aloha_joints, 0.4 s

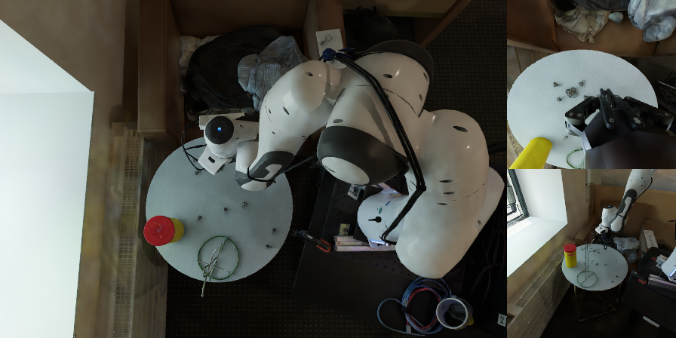R joints -22 38 11 -129 -27 165 -99, 500 -61 -42, -1 0 -100, -94 -35 1, 12. Camera 370 111 1011, 4 -15 -99, -96 -29 0
[-0.389, 0.663, 0.197, -2.259, -0.467, 2.876, -1.729, 0.13]

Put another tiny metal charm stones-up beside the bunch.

[-0.424, 0.783, 0.262, -2.032, -0.494, 2.752, -1.943, 0.00]
